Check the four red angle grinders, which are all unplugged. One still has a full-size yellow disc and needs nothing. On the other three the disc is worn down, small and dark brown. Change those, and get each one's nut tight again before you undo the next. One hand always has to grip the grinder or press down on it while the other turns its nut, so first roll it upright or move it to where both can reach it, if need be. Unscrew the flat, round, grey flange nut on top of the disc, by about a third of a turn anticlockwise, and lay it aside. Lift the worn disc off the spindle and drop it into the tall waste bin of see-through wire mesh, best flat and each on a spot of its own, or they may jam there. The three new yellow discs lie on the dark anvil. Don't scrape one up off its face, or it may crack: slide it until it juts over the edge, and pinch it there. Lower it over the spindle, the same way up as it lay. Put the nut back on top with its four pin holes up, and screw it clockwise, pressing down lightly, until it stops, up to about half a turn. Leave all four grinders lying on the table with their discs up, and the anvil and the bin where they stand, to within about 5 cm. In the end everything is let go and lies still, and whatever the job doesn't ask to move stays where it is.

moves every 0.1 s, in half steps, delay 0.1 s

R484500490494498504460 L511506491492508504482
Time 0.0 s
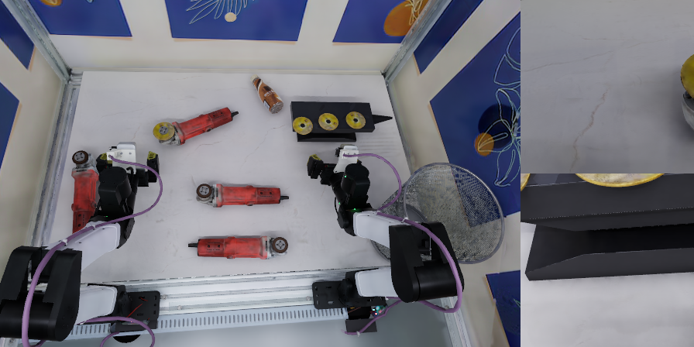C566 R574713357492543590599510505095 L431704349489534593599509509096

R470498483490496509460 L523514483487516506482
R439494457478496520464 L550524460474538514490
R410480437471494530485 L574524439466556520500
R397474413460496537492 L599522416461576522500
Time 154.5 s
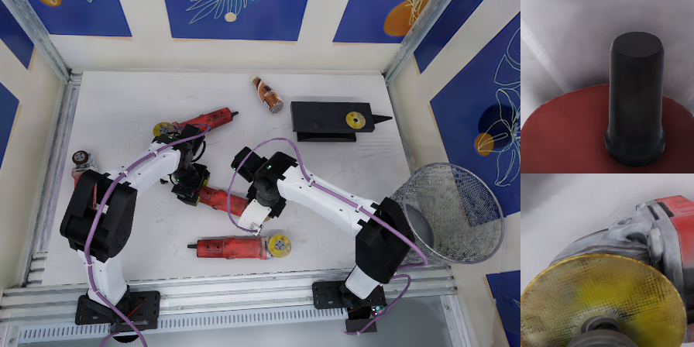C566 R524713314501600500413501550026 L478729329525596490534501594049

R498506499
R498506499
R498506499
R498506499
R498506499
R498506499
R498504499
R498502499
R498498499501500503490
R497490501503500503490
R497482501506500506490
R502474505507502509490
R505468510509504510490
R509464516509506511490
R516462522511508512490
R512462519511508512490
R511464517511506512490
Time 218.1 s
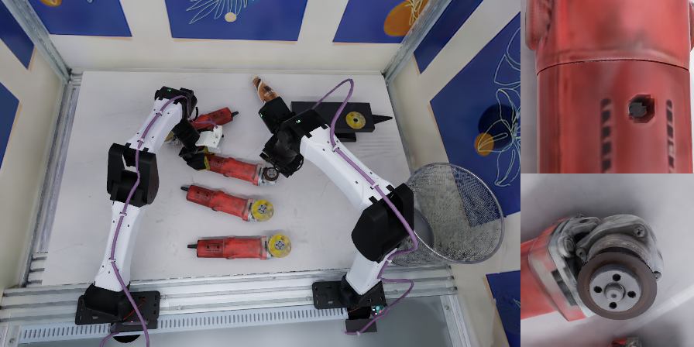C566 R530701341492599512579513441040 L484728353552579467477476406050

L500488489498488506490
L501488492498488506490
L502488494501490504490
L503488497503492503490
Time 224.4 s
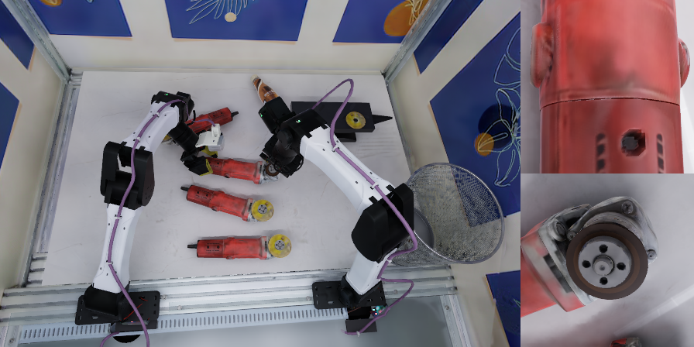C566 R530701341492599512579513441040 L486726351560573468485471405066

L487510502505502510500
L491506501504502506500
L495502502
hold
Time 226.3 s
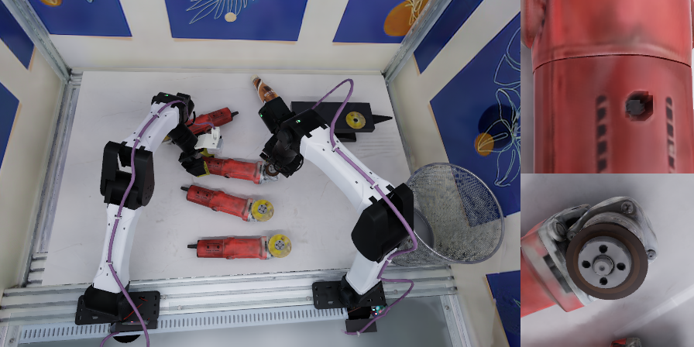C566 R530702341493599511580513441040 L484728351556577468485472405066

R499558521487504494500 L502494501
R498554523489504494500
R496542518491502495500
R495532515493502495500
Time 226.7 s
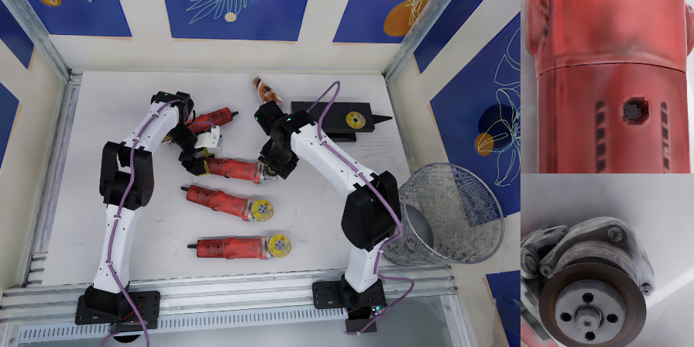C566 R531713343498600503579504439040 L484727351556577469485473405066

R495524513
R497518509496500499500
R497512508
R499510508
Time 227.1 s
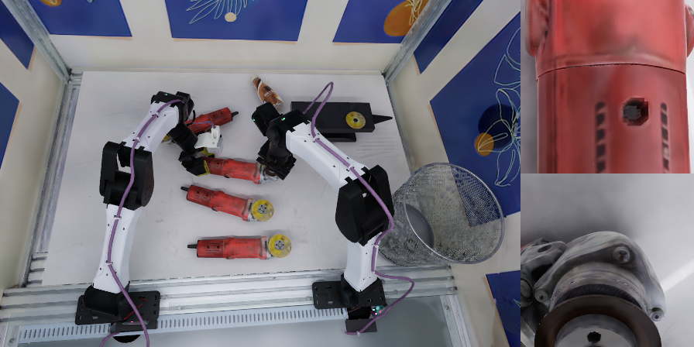C566 R531715343499600501579502439040 L484727351556577469485473405066

R498510506
R497510508
R499510508
R500510506
R497510508
R497510508
R498510506
R501508504
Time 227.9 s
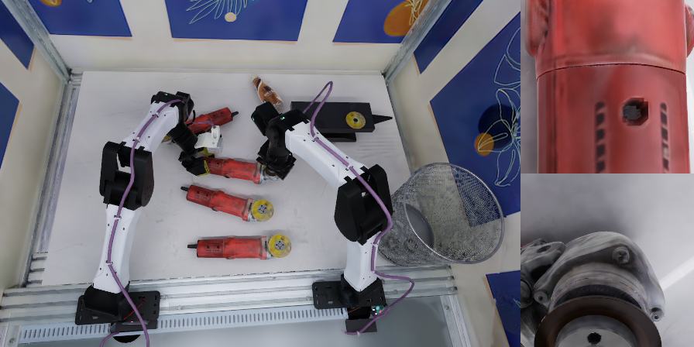C566 R531716343500600500579501439040 L484727351556577469485473405066

R499508504
R499508504
R499508504
R499508504
R499508504
R499508504
R499508504
R499508504
R499508504
R500504506 L500502500497500501460
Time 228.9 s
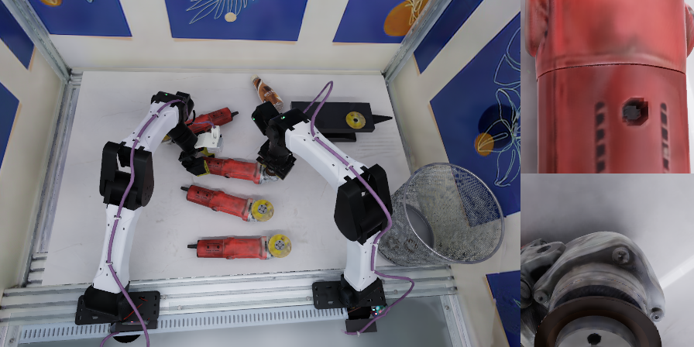C566 R531716344499600500579501439040 L484727351556577469485473405066

R501498509 L500502500497500501460
R501498509500500500460 L500502500497500501460
R501500509503500499460 L500502500497500501460
R502500505503500499476 L500502500497500501460
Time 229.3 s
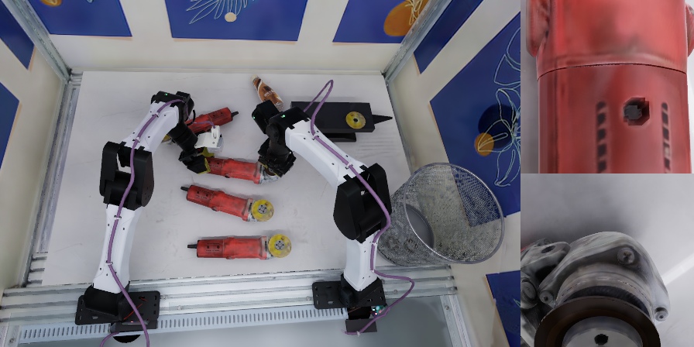C566 R530715344499600499579500439025 L484727352556577469485473405050

R502500505503500499476
R502500505503500499476
R503500503501492496490
R503500503499484496490 L501504498
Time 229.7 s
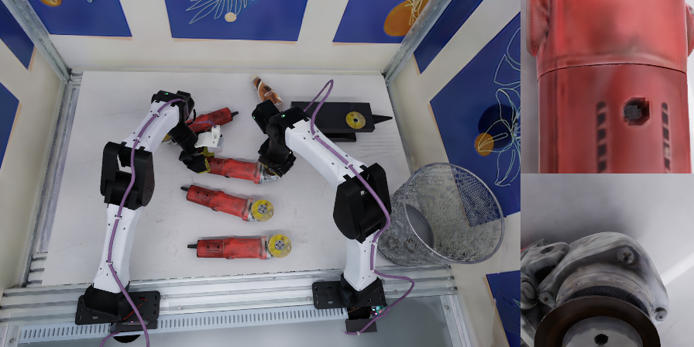C566 R530715344499600499579500439025 L484727352556577469485473405050

R503500503499464496490
R503500503501448496490
R503500503503422499490
R503500503503404499490
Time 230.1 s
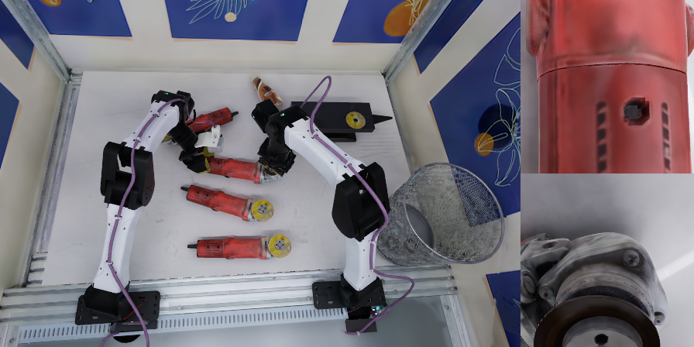C566 R531715344500600498589499454025 L484727352556577469485472405050

R501500503503384499490
R501500503503370499490
R499498504503354499490
R499498504504344499490
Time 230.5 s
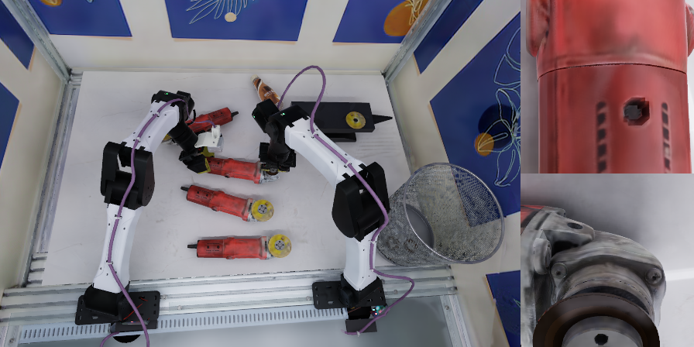C566 R531715344500600497600500501025 L484727352556577469485472405050

R497496503504336501490
R494496504504332501490
R492496504501332503490
R491496501501334503490
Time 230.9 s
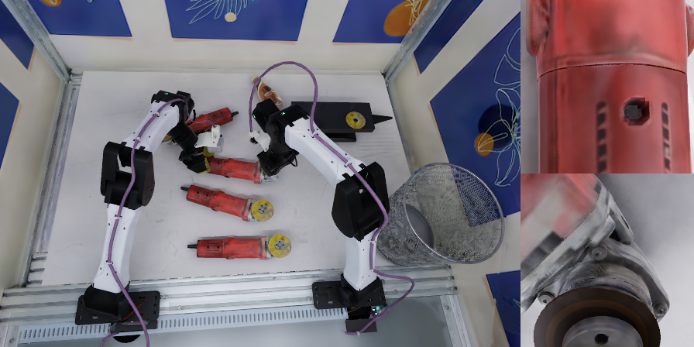C566 R533715344502600498565500576025 L484727352556577469485472405050

R489496500501358503490
R489498500501384503490
R490496499501424503490
R491492497501454504490
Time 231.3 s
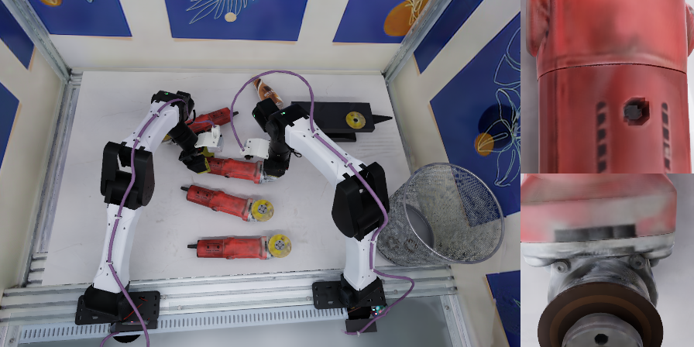C566 R533715345503600499516501599025 L484727352556577469485472405050

R489480496504474506490
R489466496507486509490
R488450498513492511490
R488434498518494515490
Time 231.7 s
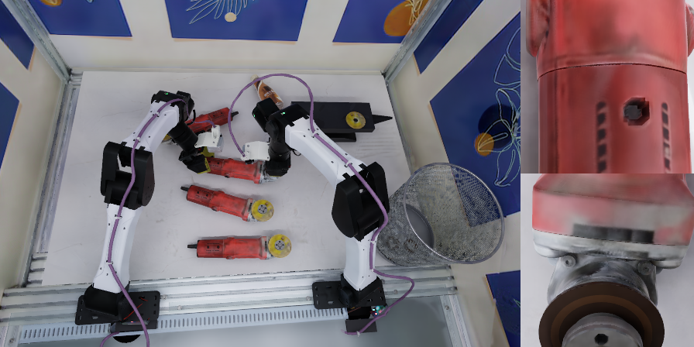C566 R533715345503600499502501600025 L484727352556577469485472405050

R488426498520496515490
R489420496521496518490
R489426496518496515490
R493438491512496513490
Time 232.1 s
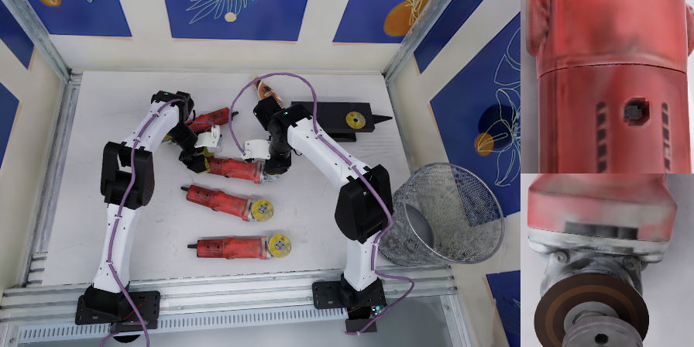C566 R532711348498600506501494600025 L484727352556576469485472405050

R498450482506498508490
R498454480504498508490
R498454480504498506490
R498454480504498506490
R498456480504498506490
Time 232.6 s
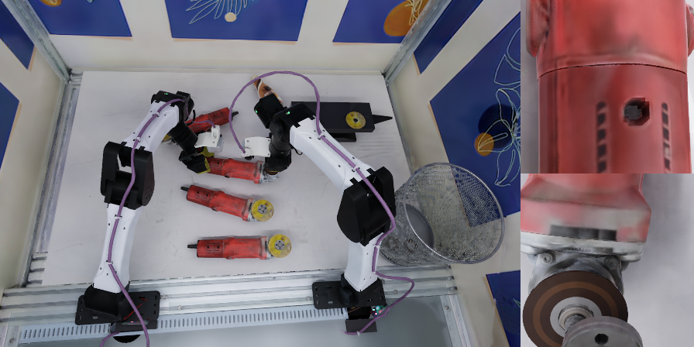C566 R531709348497600508501492600025 L484727352556576469485472405050

R502464482
R502480482
R501500484
R500510487
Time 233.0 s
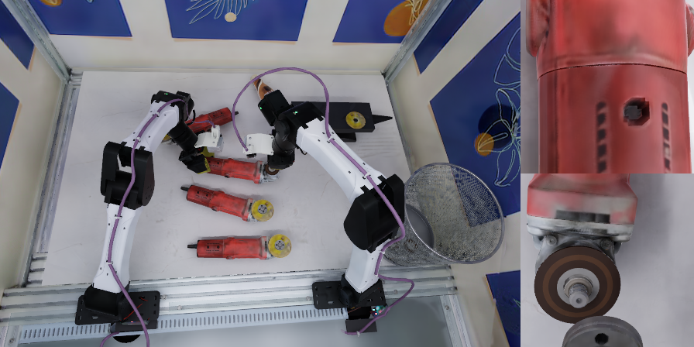C566 R532703347495599511501489599025 L484727352556576469485472405050

R498510493
R496504499
R496504501
R496504501
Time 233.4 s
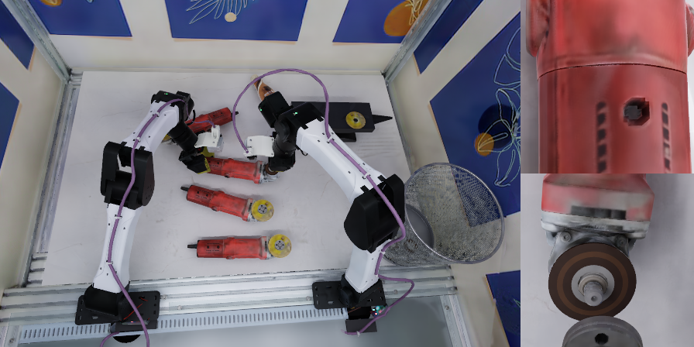C566 R532704346495599509500491600025 L484727352557576469485472405050

R497504501
R497504501
R497504501
R497504501
R499504502
R499502502
R499502502
R499502504
R515510499499494497490
R530516498499486496490
R565536489499468491490
R591546489503454492490
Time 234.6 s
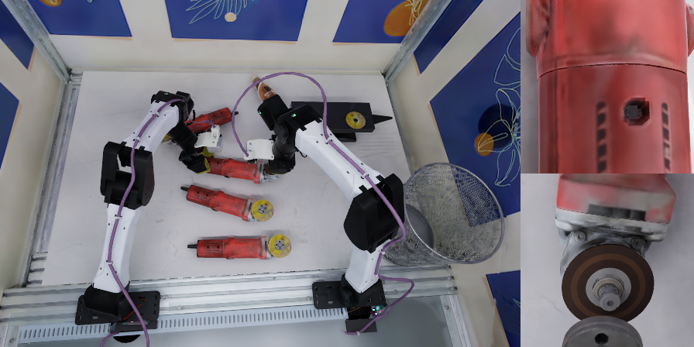C566 R534709343498600505493495600025 L484727352557576469485472405050

R609554491510440497490
R609556498518430504490
R586560502517430506490
R565564508516434503490
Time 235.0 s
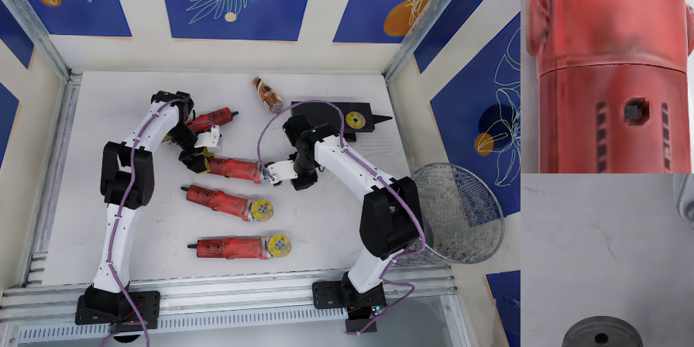C566 R552721336501600500471500596025 L484727352557576469485472405050

R536556519512450502490
R521548520506466500490
R507534522502480501490
R506536515496488499490
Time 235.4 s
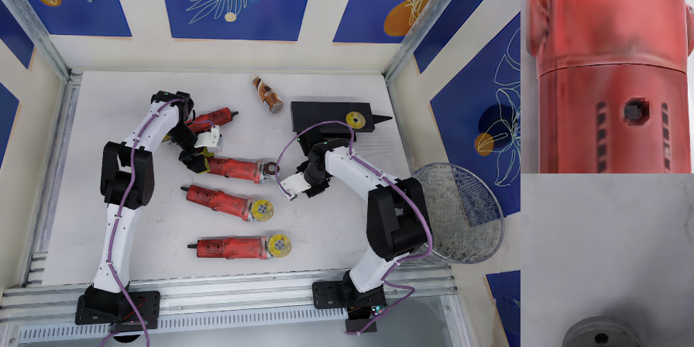C566 R559730337500600502449498586025 L484727352557576469485472405050

R506532506494494498490
R506520508
R505510510
R506506508
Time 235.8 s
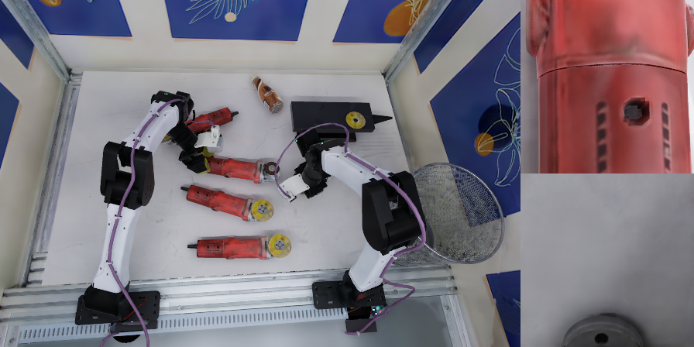C566 R559733337501600500447500585025 L484727352557576469485472405050

R506506508
R506506506
R506506506
R504502506
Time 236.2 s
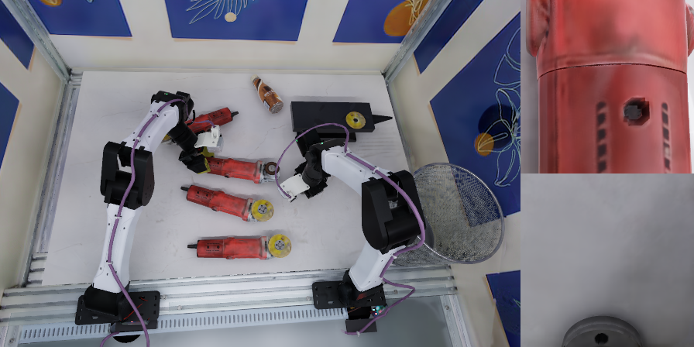C566 R559734337500600499447501585025 L484727352557576469485472405050

R502502507
R502502505
R502502505
hold
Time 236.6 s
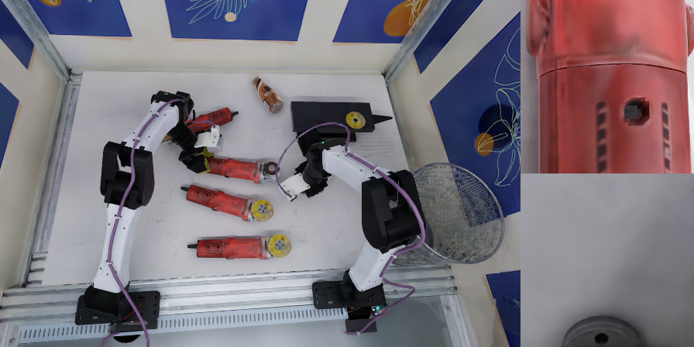C566 R559734337500600499447501585025 L484727352557576469485472405050

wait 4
R502502501501502498522
R502500501501502498522
R500496500501502498519
R503490492501502498500
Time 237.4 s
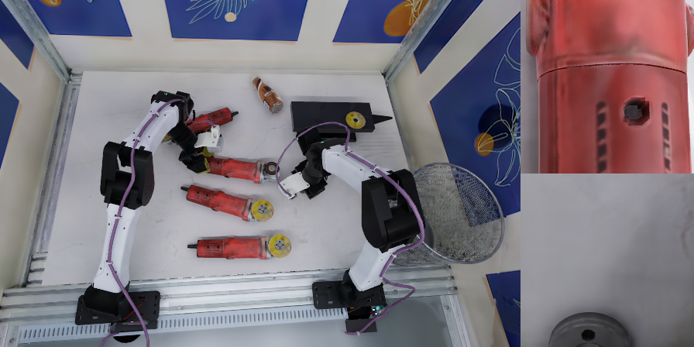C566 R559734338500600501447499585046 L484727352557576469485472405050

R501476492504506501500
R499460491508510503500
R488436485509538505500
R474412483512564508500
R453390482510598514522
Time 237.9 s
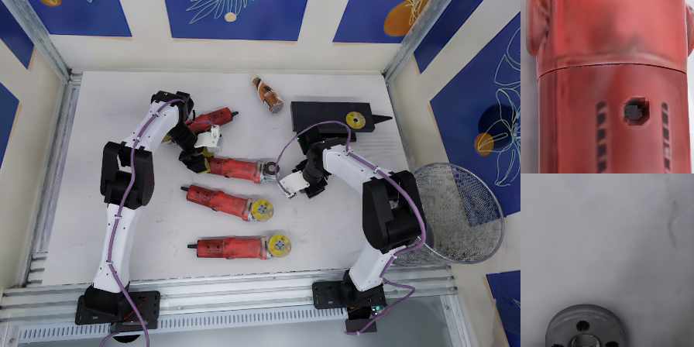C566 R559731339499600504458496591046 L484727352557576469485472405050

R430380482506620519522
R413382495502636524512
R404388501499646527500
R408408510495652526500
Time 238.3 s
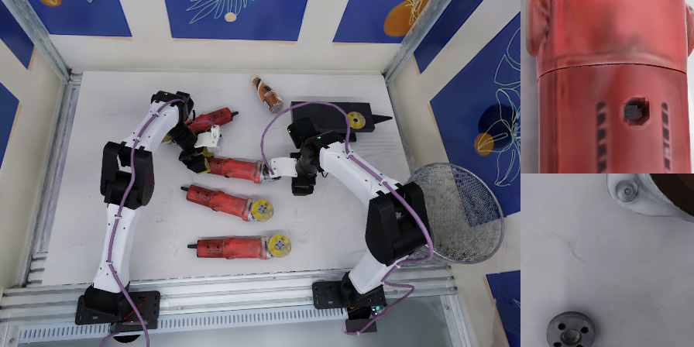C566 R547716341495599511513490599068 L484727352557576469485472405050

R410432515489654526500
R428478513481636517500
R449512508476618509500
R473530493477582500500
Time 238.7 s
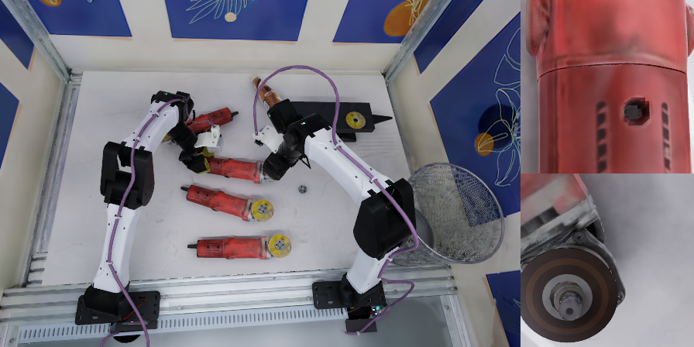C566 R534710347492599514566495575068 L484727352557576469485472405050

R488532487480554495500
R493522483487530495500
R493514485491516497500
R492502487494508498500
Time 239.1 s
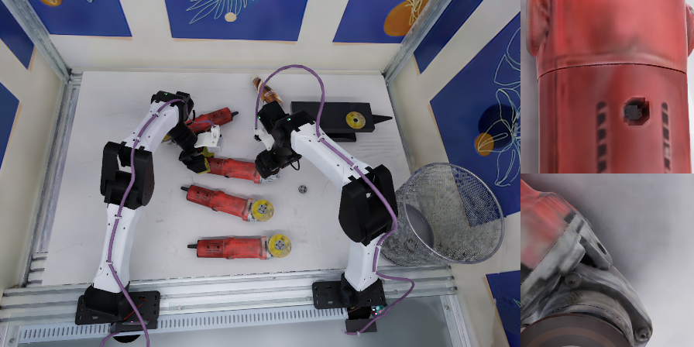C566 R533718347497600505584500554068 L484727352557576469485472405050

R491496489496504499500
R491490489
R491486489
R491486489
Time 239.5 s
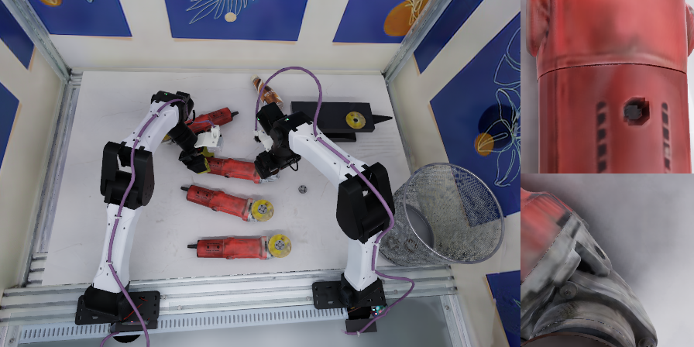C566 R533719347498600504585500553068 L484727352557576469485472405050

R491486489
R491486489
R491486490
R494488494
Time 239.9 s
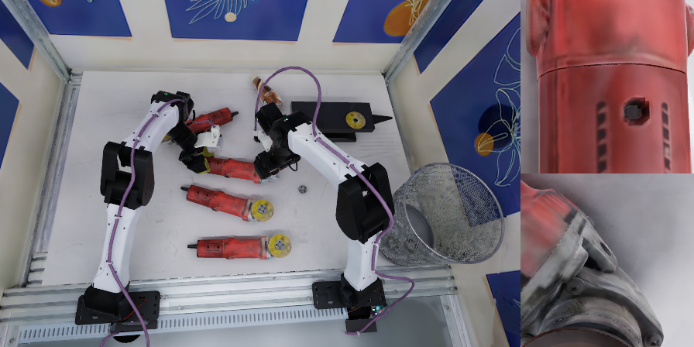C566 R532719346498600503585500553068 L484727352557576469485472405050

R497490497
R501494498
R500494500
R500494500
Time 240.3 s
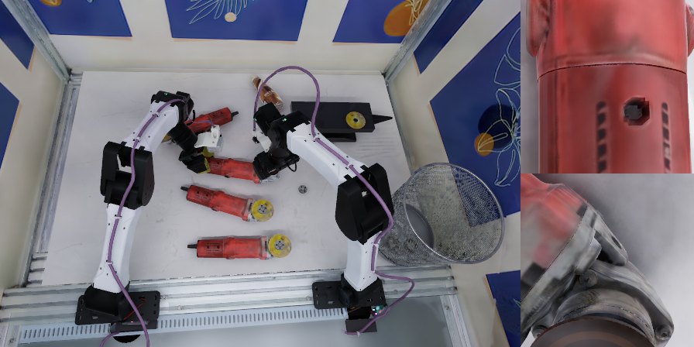C566 R532718345498600503585500552068 L484727352557576469485472405050

R499494502
R499494502
R499496502
R499496502
R499496502
R499496502
R499496502
R497496501502500501488
R496496501502500501488
R496496501502500501474
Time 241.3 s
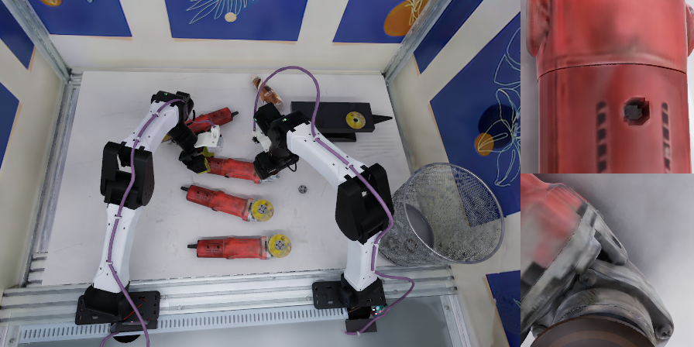C566 R532718345498600503585500552056 L484727352557576469485472405050

R496496501502500501480
R496496501502500501490
R496496501502500501494
R497496501502502501494
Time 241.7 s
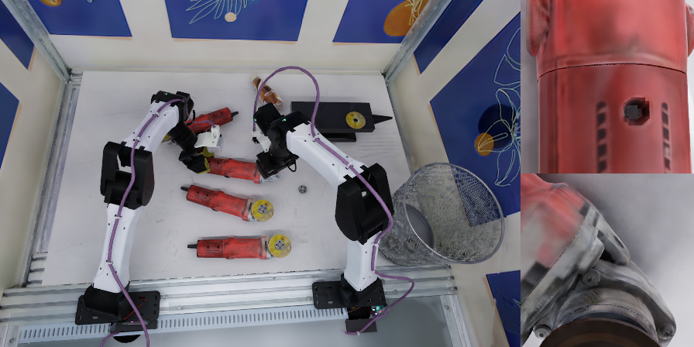C566 R531718345498600503585500553042 L484727352557576469485472405050

R497496501502502501495
R499492502504500501505
R499486504
R499474504507500505500
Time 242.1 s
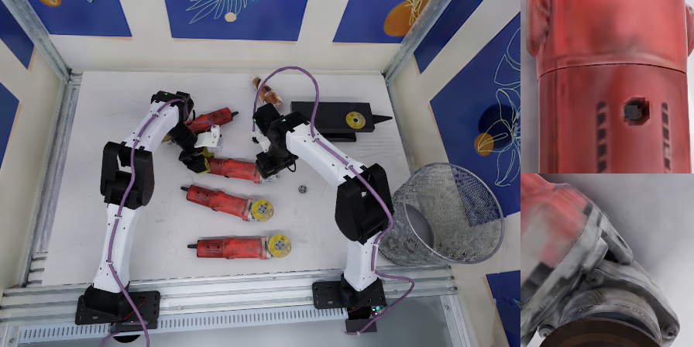C566 R531718345498600503585500552042 L484727352557576469485472405050

R499462504509500505500
R501440503514502509500
R506426502517506512500
R528410497514524513500
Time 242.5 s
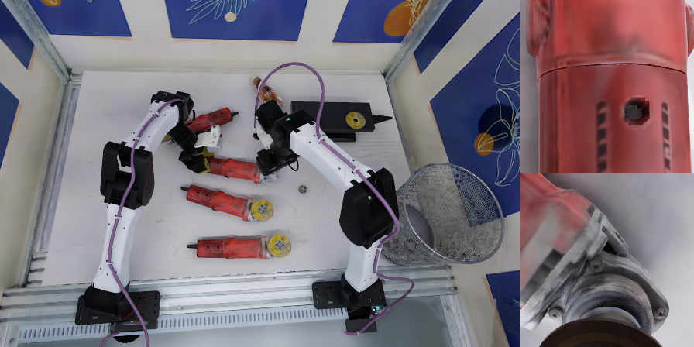C566 R531710346494599510586500552042 L484727352557576469485472405050

R553404493509542516500
R587406486500568517500
R614410482495588520500
R627414476495598521500
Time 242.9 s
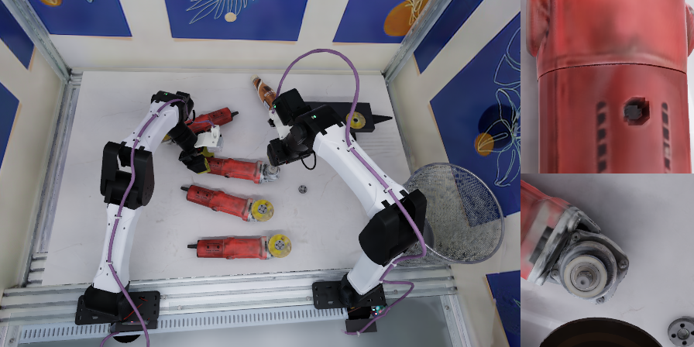C566 R538694346489597520594504533042 L484727352557576469485472405050

R627418470494600523500
R625424463496602524500
R626430461498602525500
R625434457502604526500
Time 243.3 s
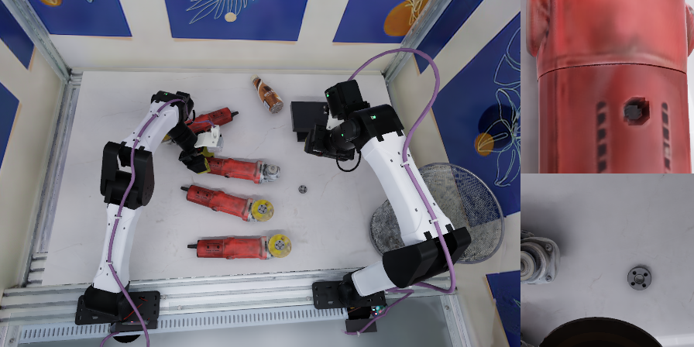C566 R561676341490595529596517477042 L484727352557576469485472405050

R625436457506604525500
R626440453509606524500
R627446451509608524500
R630452448511610523500
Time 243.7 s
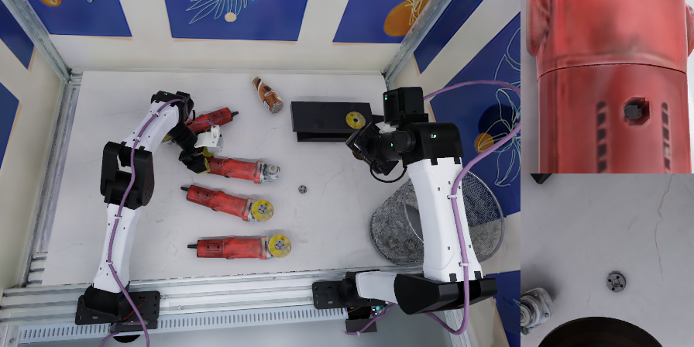C566 R582664334497592540567531433042 L484727352557576469485472405050

R634456445514614522500
R634466438512618519500
R634472437512620519500
R633488434508624520500
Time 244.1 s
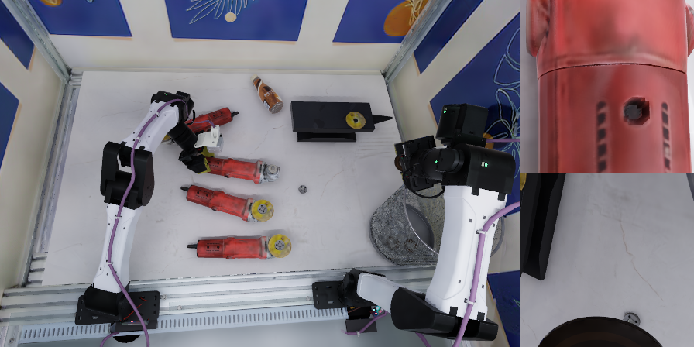C566 R602657324512589545515543411042 L484727352557576469485472405050

R633500434505626521500
R618524439498616523500
R606540446494606523500
R574570464483576526500
